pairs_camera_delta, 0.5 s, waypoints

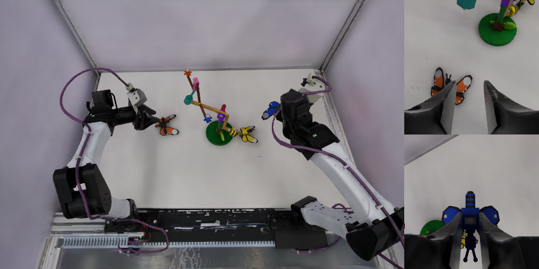R 279 -96 825, 24 -59 77, 90 43 4, 21. L -177 -71 917, 85 -23 47, 46 77 -44, 33. Camera 968, -3 -48 -88

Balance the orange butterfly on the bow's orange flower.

R: position x=+0 y=+0 z=+0 rotation rx=-0.1 ry=+0.0 rz=+0.0 grip=-21 | L: position x=-87 y=+16 z=+123 rotation rx=-1.5 ry=+2.7 rz=+15.3 grip=-1
